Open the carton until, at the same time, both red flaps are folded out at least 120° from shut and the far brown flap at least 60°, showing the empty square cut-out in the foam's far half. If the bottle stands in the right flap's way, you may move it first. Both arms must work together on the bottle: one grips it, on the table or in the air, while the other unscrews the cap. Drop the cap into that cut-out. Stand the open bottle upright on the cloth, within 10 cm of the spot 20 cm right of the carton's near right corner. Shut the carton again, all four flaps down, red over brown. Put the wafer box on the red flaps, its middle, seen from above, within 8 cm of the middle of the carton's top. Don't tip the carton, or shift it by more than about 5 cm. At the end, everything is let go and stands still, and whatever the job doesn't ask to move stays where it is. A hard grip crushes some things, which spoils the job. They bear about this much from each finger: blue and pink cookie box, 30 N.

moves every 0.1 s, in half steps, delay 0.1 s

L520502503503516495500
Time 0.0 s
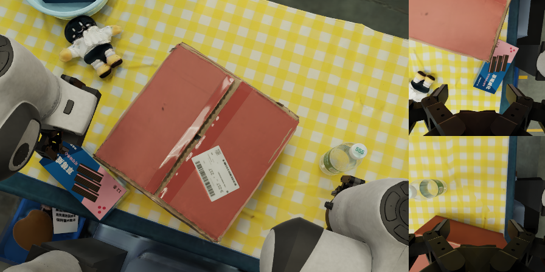C578 R554699256502600500465500406085e513614144 L435700300502600498468499405085e395614189

L539502503503530491500
L557504504504542484500
L570508502503548482500
L573512501503550480500
L576516502500550479500
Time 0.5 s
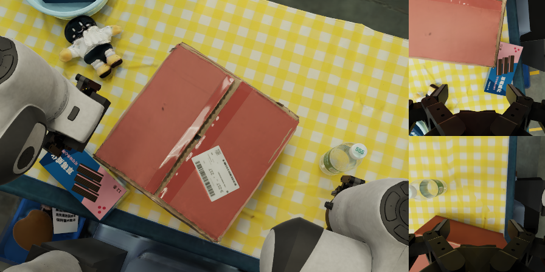C578 R554699256502600500465500406085e513614144 L442698301507600501449505414085e393614190

L574520503500550479500
L574522503499550482500
L573522505499550482500
L575520505499550482500
L576516509501550481500
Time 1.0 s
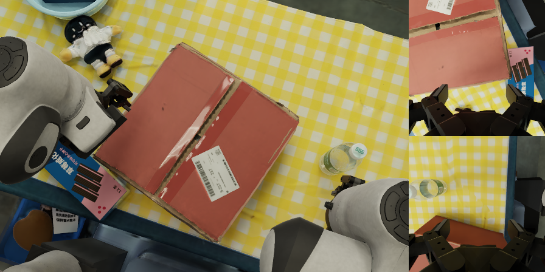C578 R554699256502600500465500406085e513614144 L454700302518598500425514435085e389612196

L576514511501550481500
L576512511501550483500
L576512511501550483500
L577512513499550484500
L577512513499550484500
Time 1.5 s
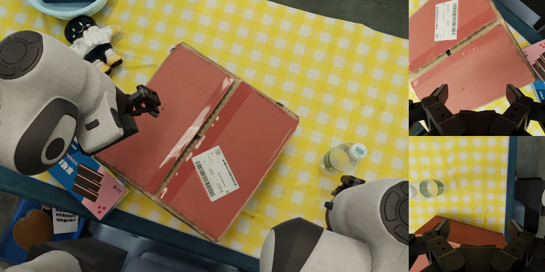C578 R554699256502600500465500406085e513614144 L466701302529596496411525463085e388610204

L575514515501550483500
L575514515501550483500
L575516515501550483500
L577514514501550483500
L577514514502550485500
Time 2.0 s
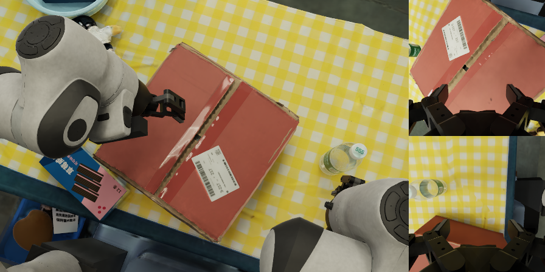C578 R554699256502600500465500406085e513614144 L478701303536592488407536494085e391608214

L577514514502550485500
L573514514502548485500
L564514512500544487500
L553512509499536490500
L538510508496524495500
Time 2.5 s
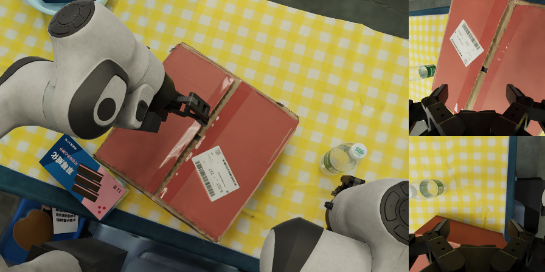C578 R554699256502600500465500406085e513614144 L490702304540589480414544524085e398607224

L533508505496520495500
L530506502496518495500
L530506502496518493500
L530506502496518493500
L530508502494518495500
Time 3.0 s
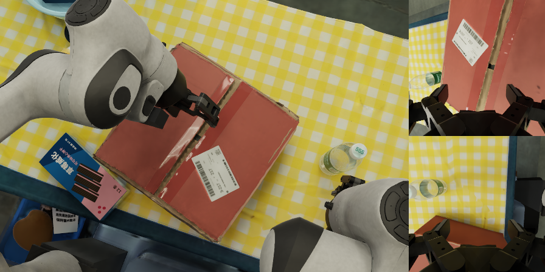C578 R554699256502600500465500406085e513614144 L495703305541588477419547535085e403607227

L530508503494518495500
L526508503495514497500
L520510503495508497500
L515508502495504497500
L511508501495504497500
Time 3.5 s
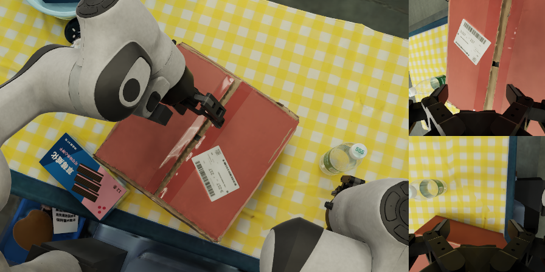C578 R554699256502600500465500406085e513614144 L498703305540588474423548541085e406607229

L510506499495502497500
L510506499496502499500
L508506500
L506506500
L504504501
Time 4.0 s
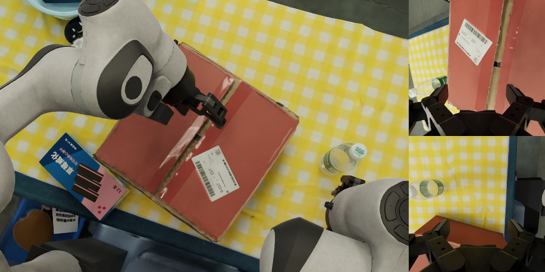C578 R554699256502600500465500406085e513614144 L499703305541587472423549541085e407607230

hold
hold
hold
L498496499
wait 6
L520506517
L542516535
L553522545
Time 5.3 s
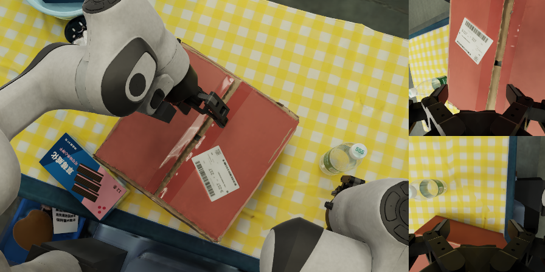C578 R554699256502600500465500406085e513614144 L500704306541587472424550541085e409607232

L567534557
L576544567
L571544564497502505500
L568548559
L566552553
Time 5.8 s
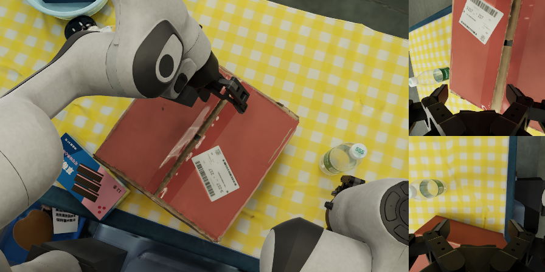C578 R554699256502600500465500406085e513614144 L510707313542586471424551541085e420609238

L555554536
L543554518
L532550503
L527544498
L525538499
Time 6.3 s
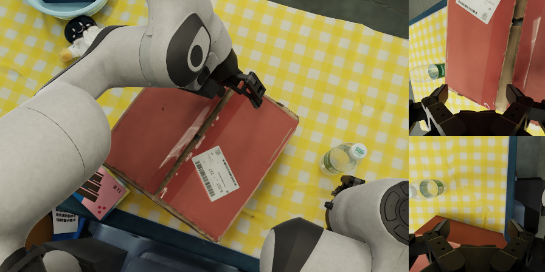C578 R554699256502600500465500406085e513614144 L518715317540586469424550541085e431613244

L523536499
L526530496
L529526493
L529512491
L529500491
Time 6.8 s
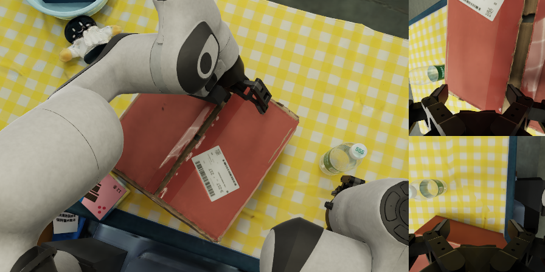C578 R554699256502600500465500406085e513614144 L521718315540586469424550542085e433614244

L527482492
L529466491
L533446486
L535428479
L540414467
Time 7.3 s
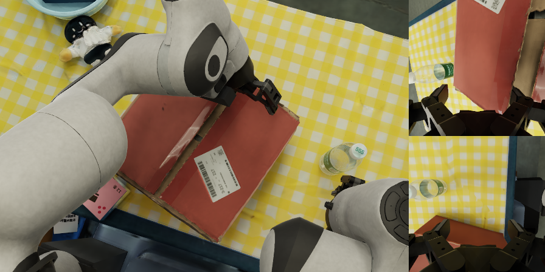C578 R554699256502600500465500406085e513614144 L526714314541586470425551542085e433614243

L542408460502498506500
L551412454502498508500
L559418447504498507500
L563436446505498509500
L564452448505498509500
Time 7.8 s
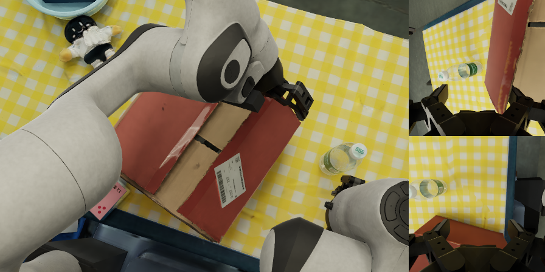C578 R554699256502600500465500406085e513614144 L538696306543585469426553541085e431612240

L545472463503498510500
L541484469503498510500
L538492474503498510500
L539500478505498509500
L540504480505498509500
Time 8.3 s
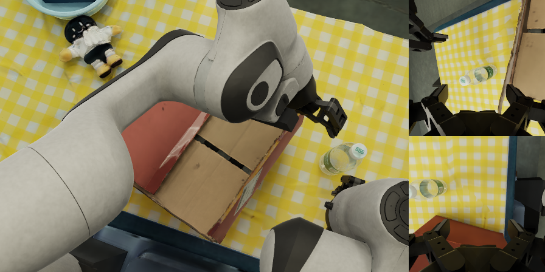C578 R554699256502600500465500406085e513614144 L548689296543584468426554541085e432612238

L537510485505498509500
L535514492505496509500
L525516501507496508500
L516516510507496508500
L480512525513494517500
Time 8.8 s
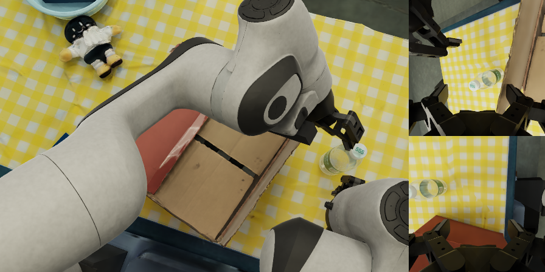C578 R554699256502600500465500406085e513614144 L553688291543584467426553541085e434612237

L448508536520494525500
L425502541524494530500
L408494542524494532500
L397488539525494534500
L398488535522494533500
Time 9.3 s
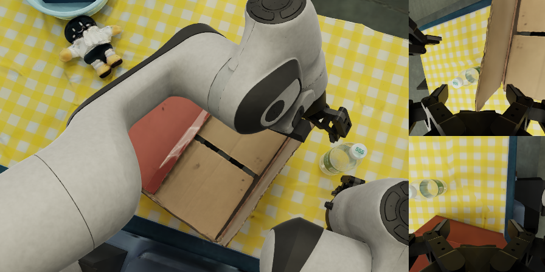C578 R554699256502600500465500406085e513614144 L545689297531592476420538545085e432612237

L394498530525494534500
L389510527527494536500
L408514519524496530500
L408526515524496532500
L408534513527496536500
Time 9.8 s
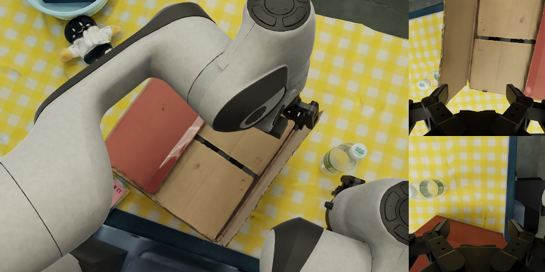C578 R554699256502600500465500406085e513614144 L529689303512599489414516548085e427610235

L423532508524496530500
L423538502526498532500
L417542502529498535500
L433532499525498528500
L431536500527500527500
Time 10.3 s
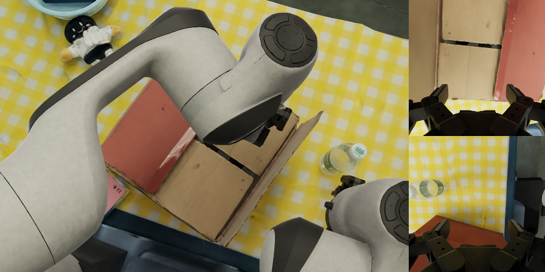C578 R554699256502600500465500406085e513614144 L515695306491600502413491548085e425609234

L426540503530500531500
L436534502526500526500
L437544500527500527500
L436552502528502529500
L445544504524502524500
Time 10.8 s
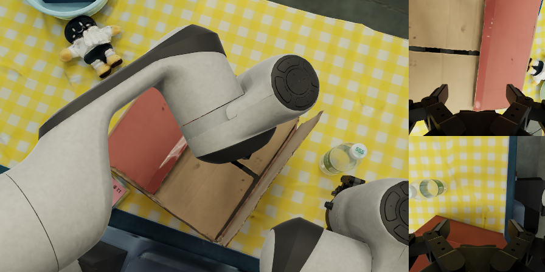C578 R554699256502600500465500406085e513614144 L504703307474596514416471546085e424609233

L445554504524502524500
L444560508526502526500
L457552509523502522500
L472554511517504514500
L486552515512504507500
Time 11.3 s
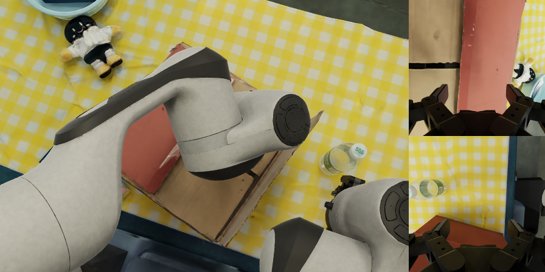C578 R554699256502600500465500406085e513614144 L494712307460589523422454543085e425609232

L489552520513504502500
L488552524513502500500
L485548525510502499500
L485542525508502500500
L483530528510502499500
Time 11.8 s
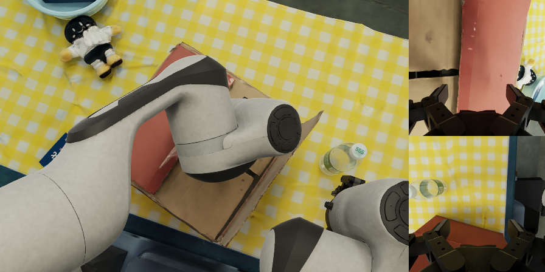C578 R554699256502600500465500406085e513614144 L491720308458587525423451542085e427610234

L481522529510504499500
L479516529510504499500
L478512530508504500500
L479498527508504500500
L482482524508506498500
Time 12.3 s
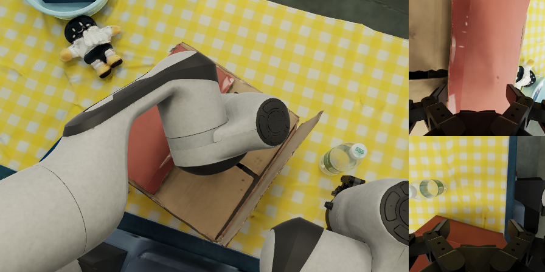C578 R554699256502600500465500406085e513614144 L487723311458587525423451541085e427610234

L480462523508506500500
L474442526508506500500
L469422528508504500500
L465410531507504502500
L453398539507504502500
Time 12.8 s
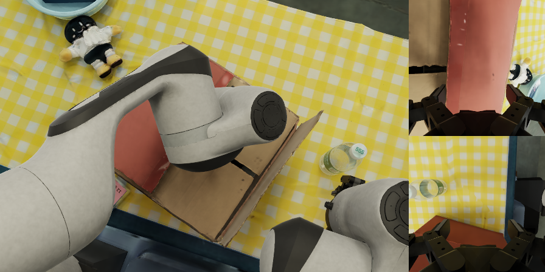C578 R554699256502600500465500406085e513614144 L486716313459588525423452541085e423609233

L445394546507504502500
L431396556507504502500
L421400563509504502500
L417418564509504502500
L418432562507504502500
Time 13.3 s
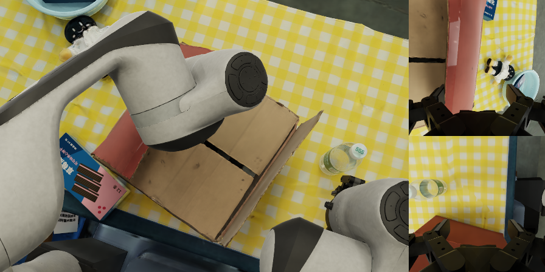C578 R554699256502600500465500406085e513614144 L476699321459588525422452541085e414607230

L433452549507504504500
L442466544507504504500
L449474540508504506500
L455478538508506506500
L469484528508506506500
